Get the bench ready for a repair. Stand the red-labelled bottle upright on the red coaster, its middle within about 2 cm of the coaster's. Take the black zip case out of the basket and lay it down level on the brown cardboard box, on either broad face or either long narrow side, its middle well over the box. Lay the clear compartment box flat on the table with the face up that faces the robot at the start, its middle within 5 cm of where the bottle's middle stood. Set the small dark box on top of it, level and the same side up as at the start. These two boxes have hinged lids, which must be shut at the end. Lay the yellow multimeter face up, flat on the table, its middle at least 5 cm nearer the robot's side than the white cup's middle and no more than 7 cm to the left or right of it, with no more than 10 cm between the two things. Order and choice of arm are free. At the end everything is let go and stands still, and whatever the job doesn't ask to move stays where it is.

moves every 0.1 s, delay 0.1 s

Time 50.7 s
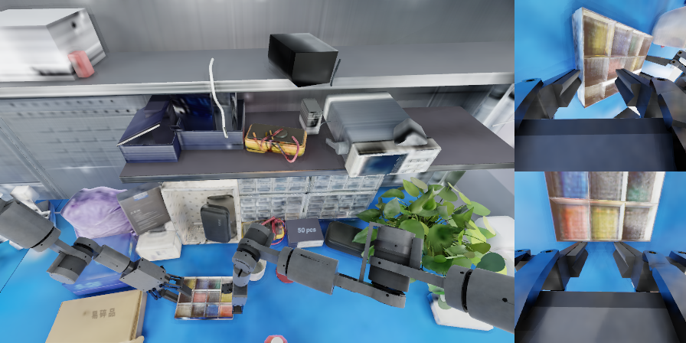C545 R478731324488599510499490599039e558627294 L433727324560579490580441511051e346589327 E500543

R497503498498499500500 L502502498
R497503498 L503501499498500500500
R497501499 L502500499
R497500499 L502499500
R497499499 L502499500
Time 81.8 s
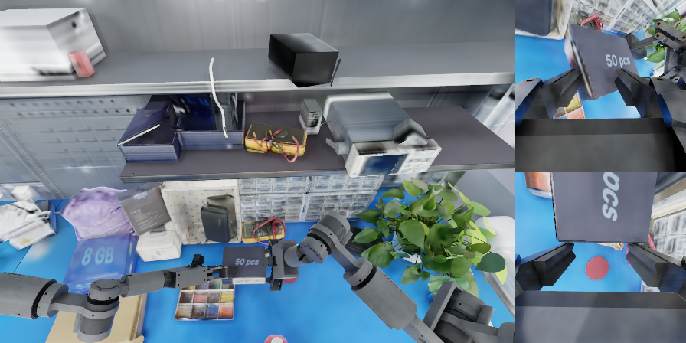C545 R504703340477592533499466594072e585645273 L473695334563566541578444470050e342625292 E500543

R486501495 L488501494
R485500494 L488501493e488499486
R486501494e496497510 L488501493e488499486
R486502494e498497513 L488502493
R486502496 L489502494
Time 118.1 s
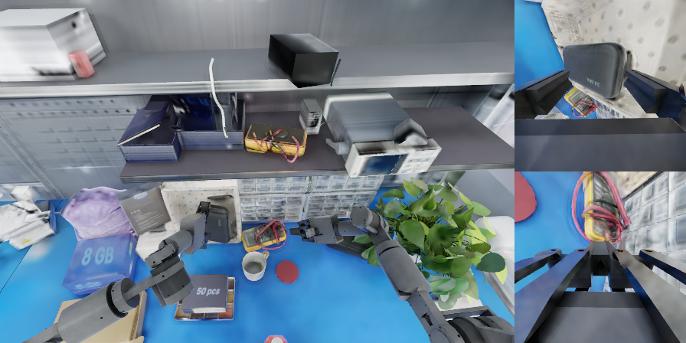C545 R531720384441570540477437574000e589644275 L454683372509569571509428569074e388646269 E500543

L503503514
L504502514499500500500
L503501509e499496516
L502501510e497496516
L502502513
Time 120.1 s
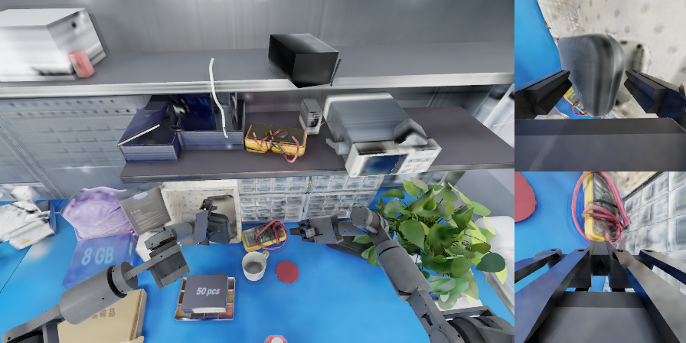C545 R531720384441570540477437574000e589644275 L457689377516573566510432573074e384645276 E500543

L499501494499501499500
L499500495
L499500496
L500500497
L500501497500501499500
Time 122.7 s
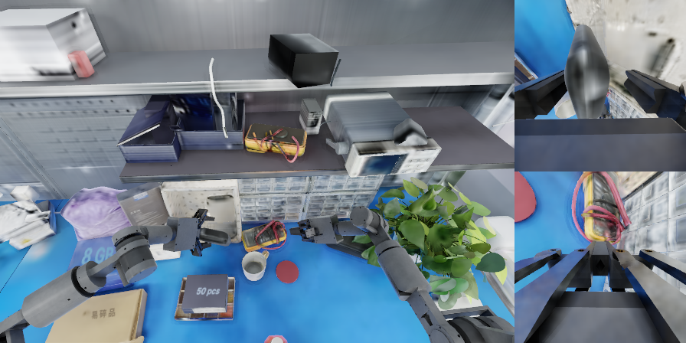C545 R531720384441570540477437574000e589644275 L455692367536577552510441580074e369643273 E500543

L499504497497502497500
L500503497497502497500
L500502498498502497500
L499501499498502497500
L500502498498502497500
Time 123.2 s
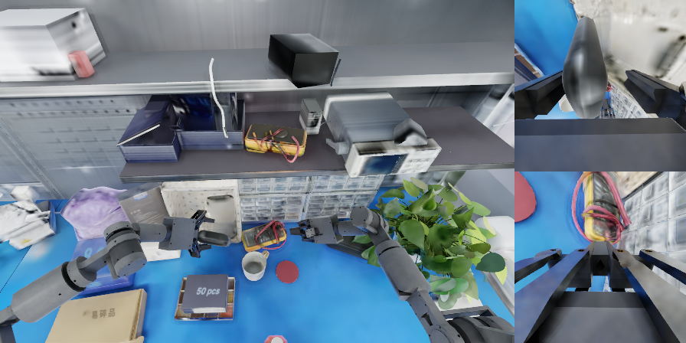C545 R531720384441570540477437574000e589644275 L456693365543577546510445583074e364642274 E500543

L499503498498502498500
L499503498497502497500
L500502497497502497500
L500502497498502497500
L500502498498503497500
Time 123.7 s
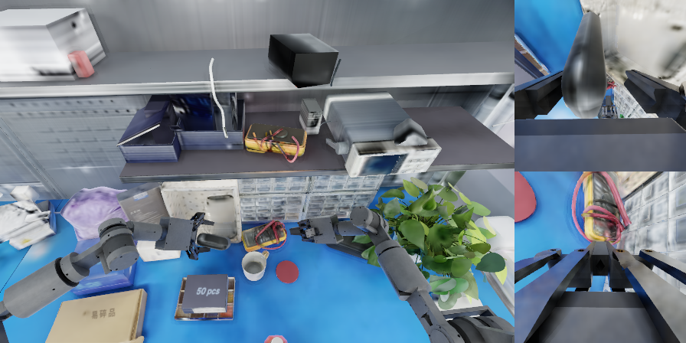C545 R531720384441570540477437574000e589644275 L455695363549577541511448585074e360640275 E500543

L500502498497502497500
L500502499
hold
hold
hold
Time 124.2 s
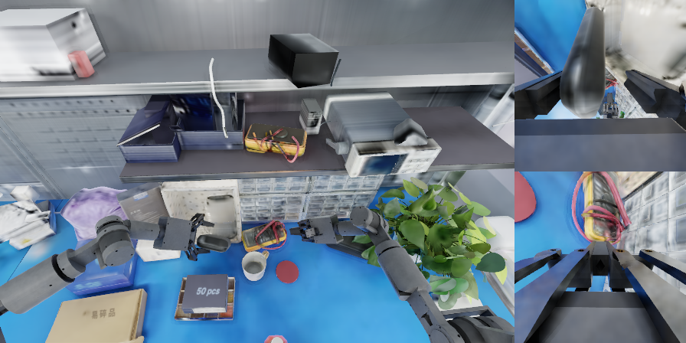C545 R531720384441570540477437574000e589644275 L456696362553577537511450586074e357639276 E500543

hold
L500500500500500500460
L500500500500500500460
L500500500500500500460
L500500500500501500460
L499500501501501500465
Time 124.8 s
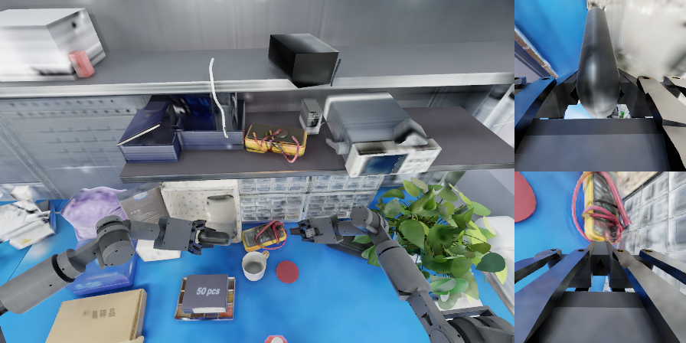C545 R531720384441570540477437574000e589644275 L456696362553577537511451586036e357639276 E500543

L500500500500500500465
L500500499500500500465
L500495497
L500491493
L500488492
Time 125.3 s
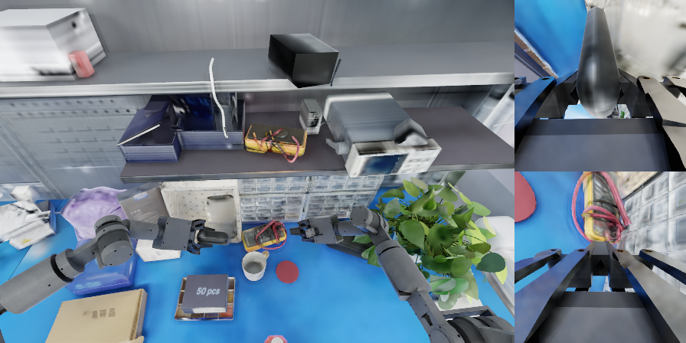C545 R531720384441570540477437574000e589644275 L455696362552577537512450586036e357639276 E500543

L499489492
L500488492
L500489492
L500488492
L500492495
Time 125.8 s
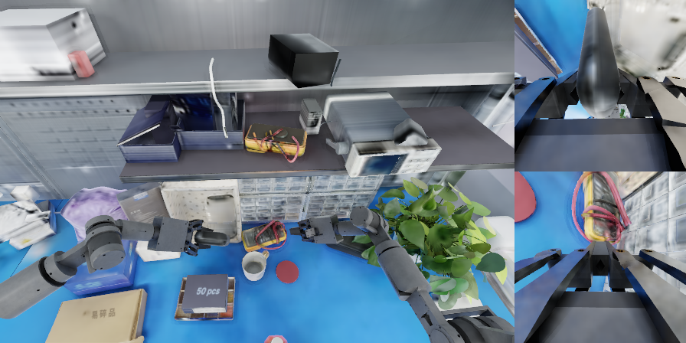C545 R531720384441570540477437574000e589644275 L455690358552577537512450586036e356639274 E500543

L500492494
L500490492
L500488492
L500489493
L500489492
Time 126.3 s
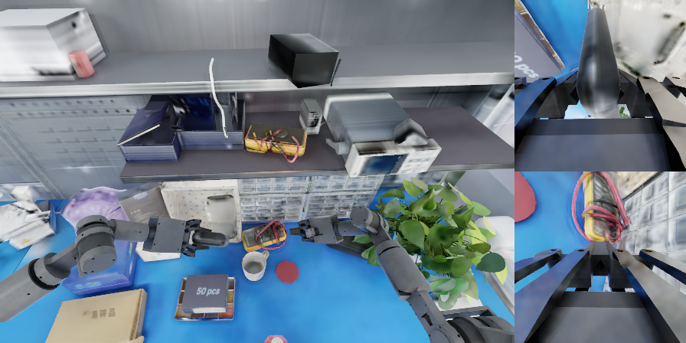C545 R531720384441570540477437574000e589644275 L455684354552577537512450586036e355639273 E500543

L500488492
L500489492
L500493494
L500497498
Le505503498
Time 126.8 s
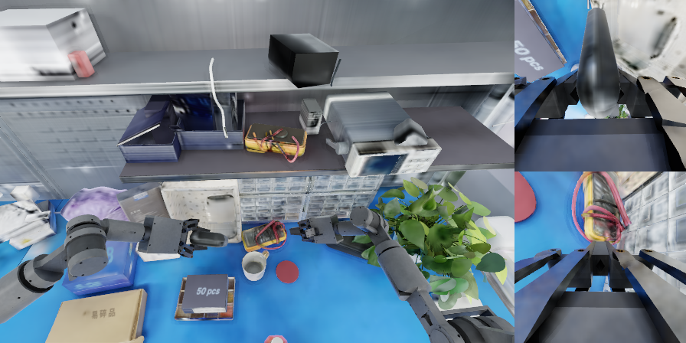C545 R531720384441570540477437574000e589644275 L455679351552577537512450586036e355639273 E500543

Le504503497
hold
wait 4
L499501500e499500499
L497503500503502501490e495499496
L494505500506505501490e488498490
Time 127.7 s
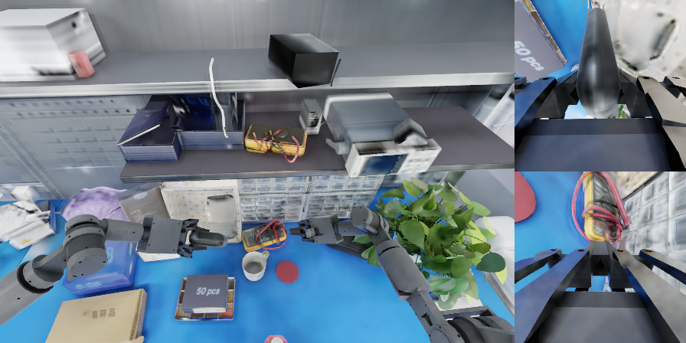C545 R531720384441570540477437574000e589644275 L454679351552577537512450586036e356640272 E500543

L490508500508507502490e482496485
L486509499510508502490e478493481
L484510497513510503490e473491476
L482510494515511504490e470488474
L480509490516513504490e468484472
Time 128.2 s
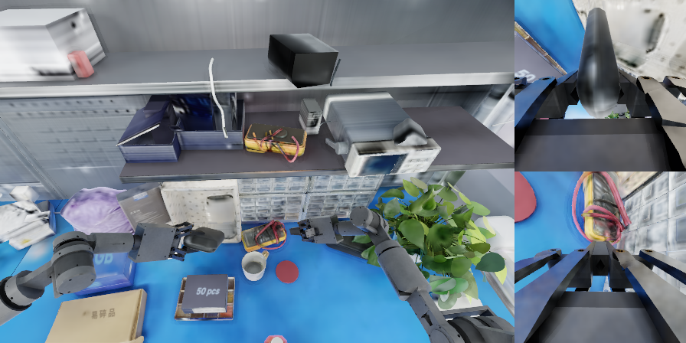C545 R531720384441570540477437574000e589644275 L449682351556570544528434570036e344636262 E500543

L480507486517515505490e467481472
L480505482518516506490e467477472
L480504476519517506490e467474471
L481501472520517506490e467470472
L483497468519518505490e469468475
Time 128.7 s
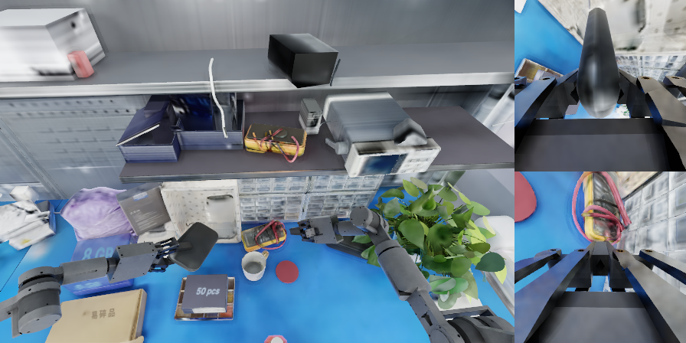C545 R531720384441570540477437574000e589644275 L439684342563560549552420531036e327624248 E500543

L485495464518518505490e472467477
L487492463518517504490e474466480
L489490461517517504490e477467483
L491488461515515502490e480468486
L493488464513513501490e484472489
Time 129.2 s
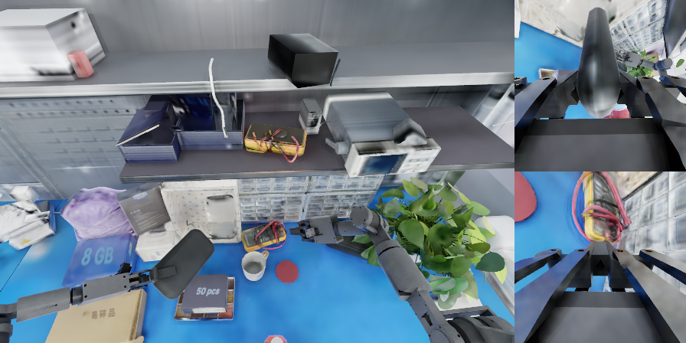C545 R531720384441570540477437574000e589644275 L433680325573551546562422487036e314609238 E500543

L494489467512512501490e486475493
L495490473509510500490e489479496
L496492480506507500490e492485497
L498496488504504501490e496491497
L499498495e498497499
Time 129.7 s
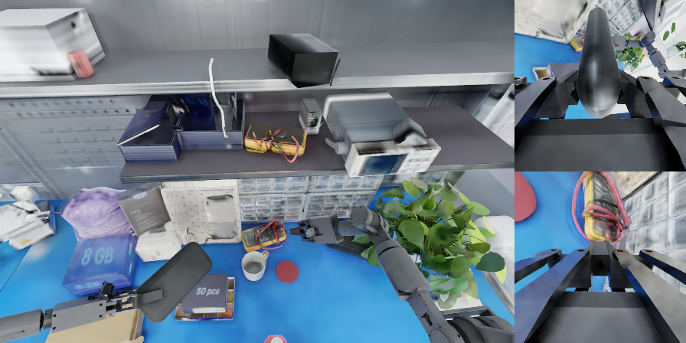C545 R531720384441570540477437574000e589644275 L430674309581543539557428460036e308597234 E500543

hold
hold
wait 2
L497504500501500501490e500500500
L487514500505502502490e499499500
L472527499508504505490e498496500
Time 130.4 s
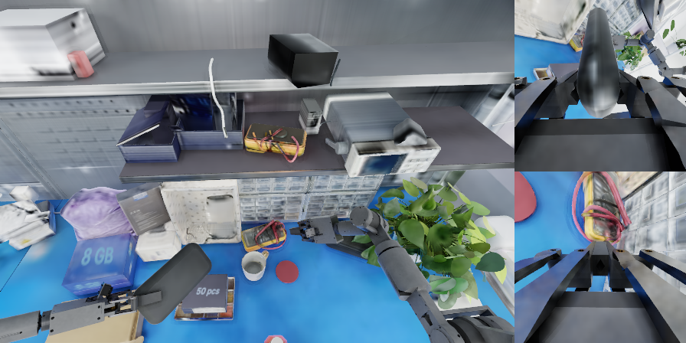C545 R531720384441570540477437574000e589644275 L429675308582543539557430457036e307596234 E500543

L459535497512505508490e497494499
L446540496514506509490e496493499
L434539495515506510490e496492500
L427535493518507512490e496491500
L422528491518507512490e496491500
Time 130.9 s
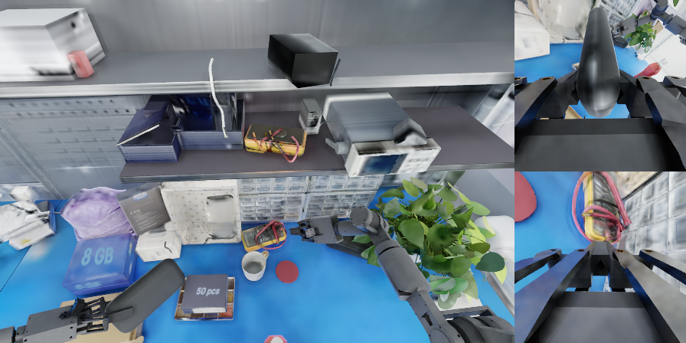C545 R531720384441570540477437574000e589644275 L401694306579546541561455435036e306592234 E500543

L424520491517507512490e496492501
L430512491516507511490e497493501
L438505491514506509490e497494501
L454501493510504507490e498495500
L473499496506502504490e498496500
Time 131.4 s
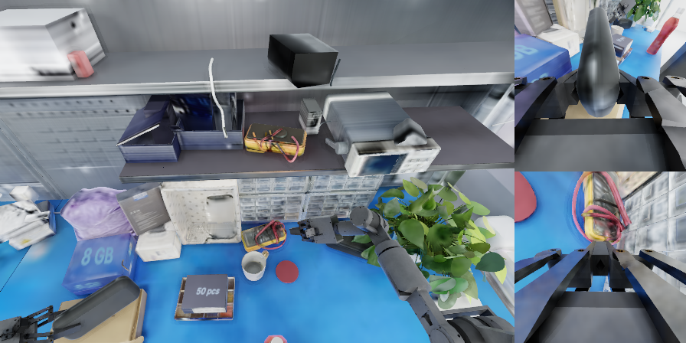C545 R531720384441570540477437574000e589644275 L365701301575548546557489418036e304589234 E500543

L490500498e499499500
hold
hold
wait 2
L500503500498500502490
L499505501497500504490
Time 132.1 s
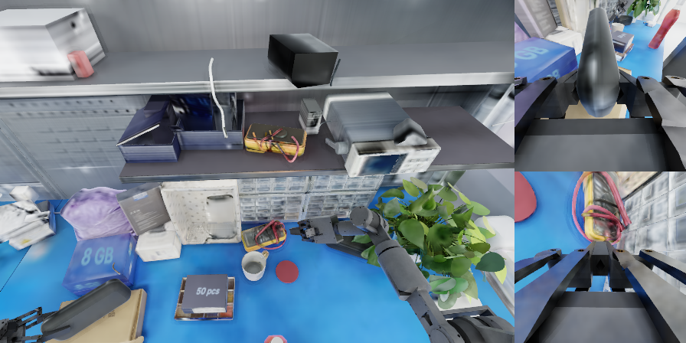C545 R531720384441570540477437574000e589644275 L361702300574549546556493417036e304587234 E500543

L498506501498500504490
L499505500498500503490
L499505499498500503490
L499504500498500503490
L500504500498500503490
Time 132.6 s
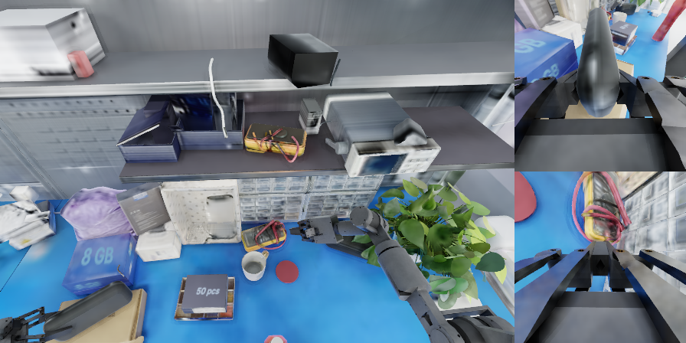C545 R531720384441570540477437574000e589644275 L360704300570556544556494418036e302584235 E500543

L499504501
L499503500499500502490
L500503500
L500503500
L500504500
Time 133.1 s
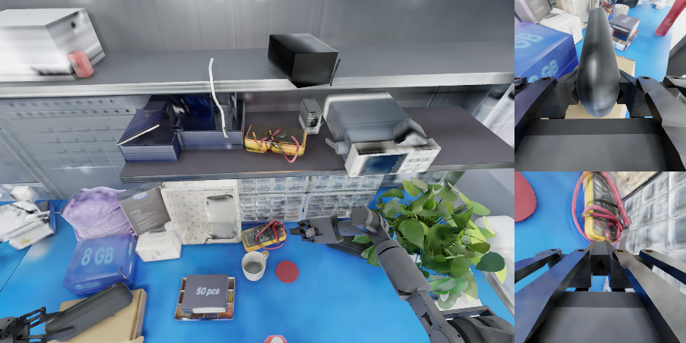C545 R531720384441570540477437574000e589644275 L360706300568559543557494418036e302583235 E500543

L499504500
L500504500
L500504500
L500504500
L500502500
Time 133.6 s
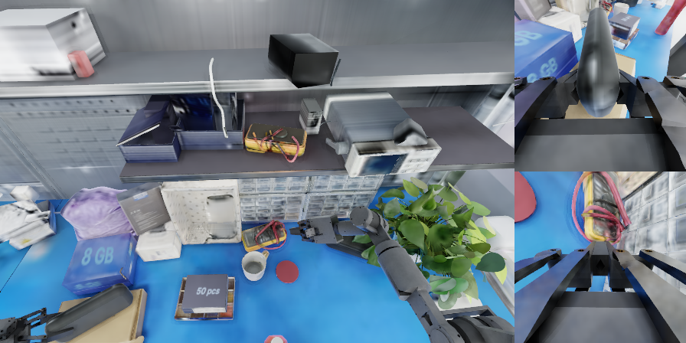C545 R530720384441570540477437574000e589644275 L360707300569559543556494418036e302584235 E500543

L500501501
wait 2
L499501500500500500540
L499501500500500500539
L500500500500500500536
L500500500500500500517
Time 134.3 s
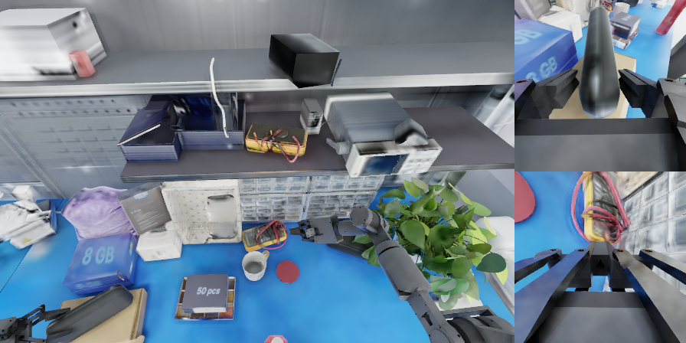C545 R531720384441570540477437574000e589644275 L360707301569559543556494418064e302585235 E500543

hold
hold
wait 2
L496496498
L493492496
L492491495
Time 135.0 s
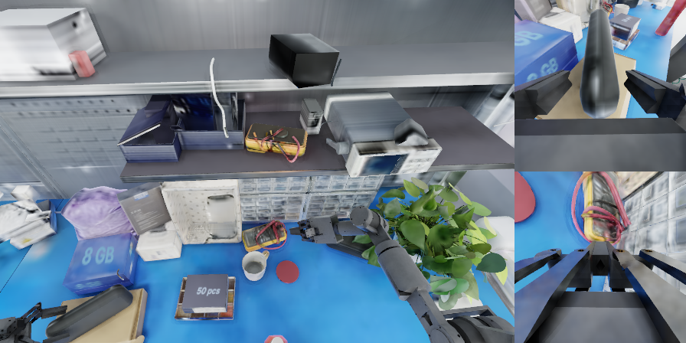C545 R531720384441570540477437574000e589644275 L359706300569558543557494418074e302584235 E500543

L492490494
L491490494
L492491495
L492490495
L494493496
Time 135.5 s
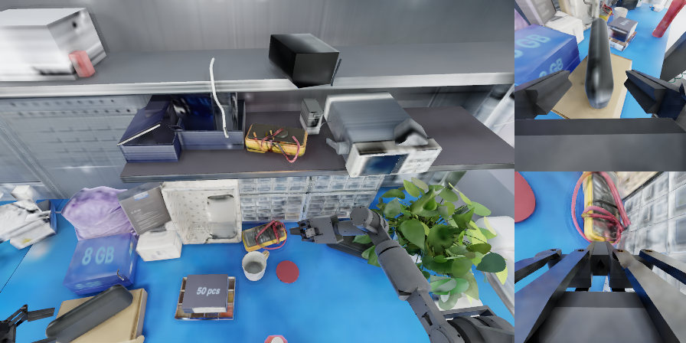C545 R531720384441570540477437574000e589644275 L355701297569559543557494418074e301578234 E500543

L496492497
L497488498
L497487498
L496487498
L496487497
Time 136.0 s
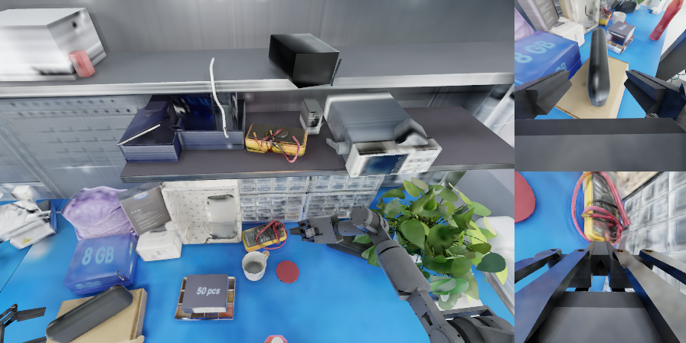C545 R531720384441570540477437574000e589644275 L353695296569559543557494418074e299572234 E500543

L497487497
L497487498
L498491499
L499490499
L498488499
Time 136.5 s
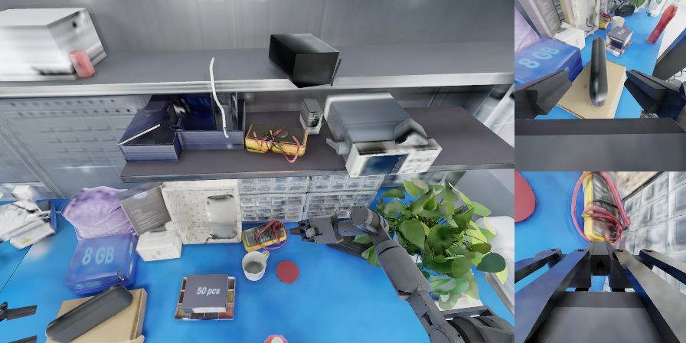C545 R531720384441570540477437574000e589644275 L352689295569559543557494418074e298565234 E500543

L498487498
L499486498
L498486498
L498487499
L498487499
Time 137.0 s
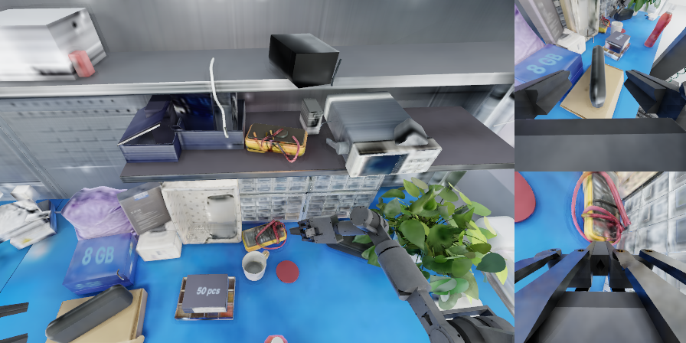C545 R531720384441570540477437574000e589644275 L351682295569559543557494418074e297559235 E500543

L499491499
L499496499
hold
hold
hold
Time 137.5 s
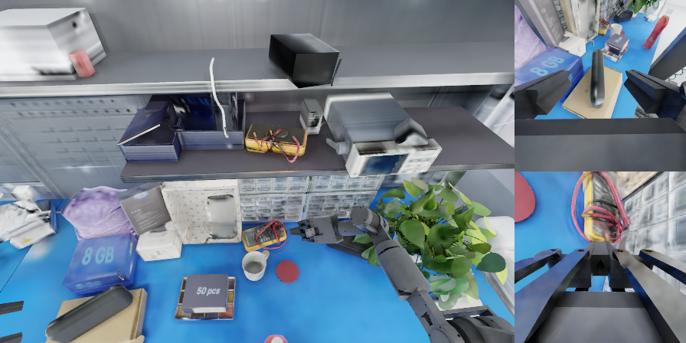C545 R531720384441570540477437574000e589644275 L350678294569559543557494418074e297556234 E500543

L506502502500499499500e501504496
L522507508500496497500e503516486
L543511518501492494500e507533475
L564510529502489490500e513550468
L582503541503488486500e521566466
L594491551504488484500e529576470
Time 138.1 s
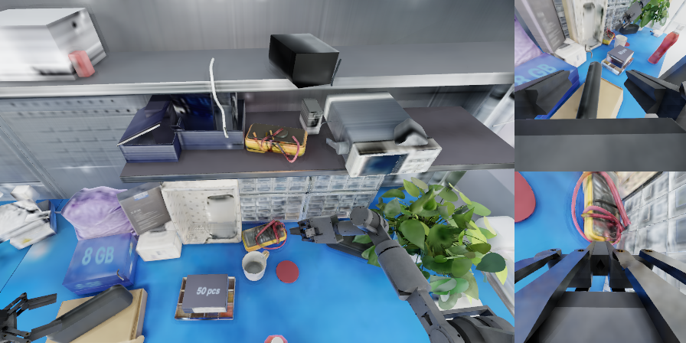C545 R531720384441570540477437574000e589644275 L372682304569550553566488426074e302571225 E500543

L600477559504489483500e538580478
L598462560504490482500e544579487
L586453555504492483500e547571495
L572448547503494484500e545560501
L552455536503496488500e537544504
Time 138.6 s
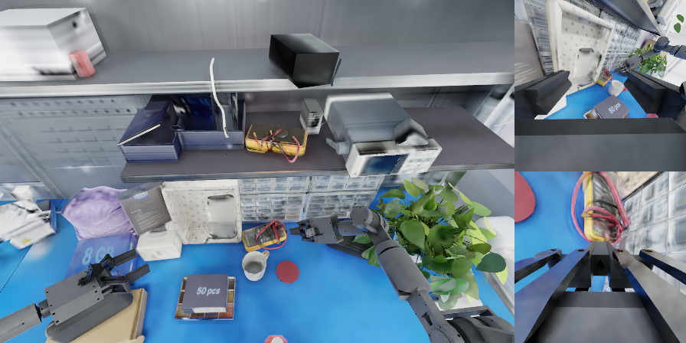C545 R531720384441570540477437574000e589644275 L416668330570527567572472436074e320606216 E500543

L530472520502497493500e523526504
L512488508501499497500e509510502
L502498502
hold
hold
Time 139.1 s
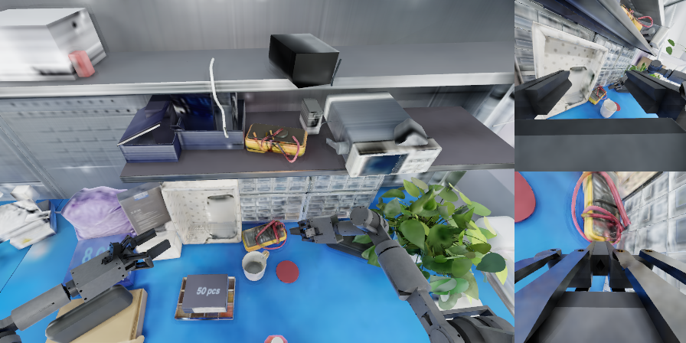C545 R531720384441570540477437574000e589644275 L431655340569516570570464439074e331619218 E500543

hold
L503506502498499500500e504504501
L510522507494499499500e510513508
L520542514487498498500e518524519
L532557520483498499500e527533531
L544566524479497498500e536538542
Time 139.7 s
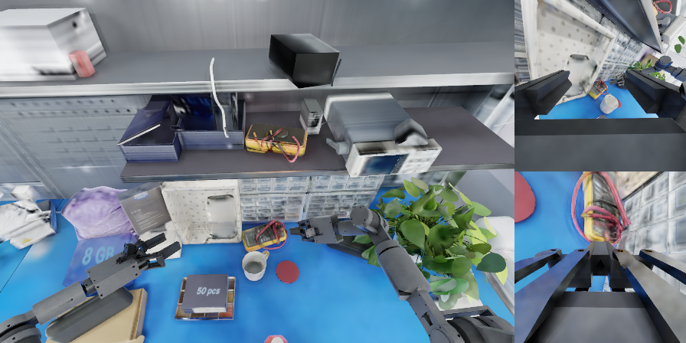C545 R531720384441570540477437574000e589644275 L437668344568525569571456446074e337626224 E500543

L553570527476496498500e544539551
L560567528476496500500e550536559
L563560528476496502500e555529565
L562550528478495504500e558521567
L557538528481494506500e558512566
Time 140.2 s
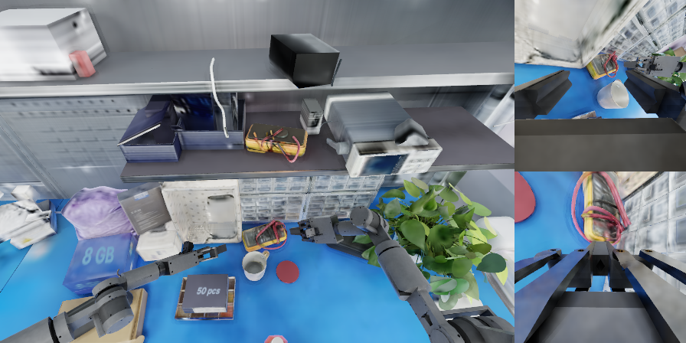C545 R531720384441570540477437574000e589644275 L465705358562554556575437478074e360643252 E500543

L549526528485493508500e556503562
L539515527488493508500e551497554
L529506524492494508500e542493544
L519501519495494506500e531492532
L511498511498497503500e517495517
